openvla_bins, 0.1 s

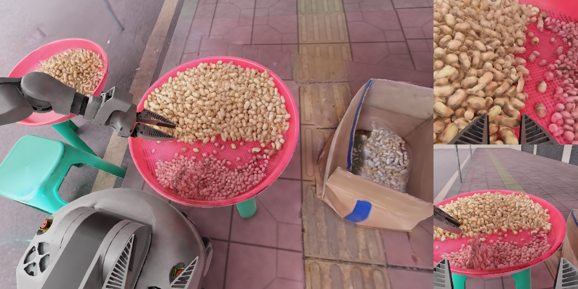R -99 199 413, 32 -63 71, 95 19 -26, 119. L -147 -41 707, 81 25 53, 5 88 -48, 36. Camera 1054, -14 -46 -88

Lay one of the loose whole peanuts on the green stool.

128 128 128 128 128 128 253 129 128 129 128 128 128 79
